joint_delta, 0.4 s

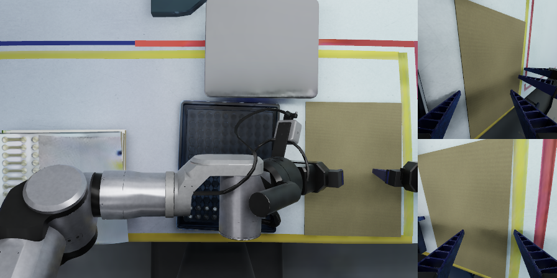R joints 3 -80 23 -97 -95 50 -90, 233 -397 33, 15 30 -94, -3 -95 -31, 90. L joints -56 10 -78 -86 38 45 -5, 236 -233 46, 13 -63 -77, -2 -78 63, 90. Camera 288 -23 848, 2 2 -100, 0 -100 -2

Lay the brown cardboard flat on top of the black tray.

R494511508510507501496499 L501496492515500487502499
